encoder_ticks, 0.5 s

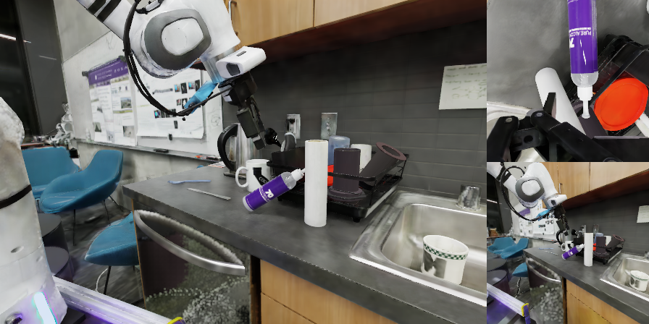R joints -30 -26 -13 -154 -1 158 35, 374 -326 335, 41 -25 -88, 90 26 34, 88. Camera -178 -491 394, 91 36 -19, 36 -93 -3
1703,1750,1905,292,2038,3846,2450,88

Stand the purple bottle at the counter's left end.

1961,1842,1574,364,2322,3773,2020,89
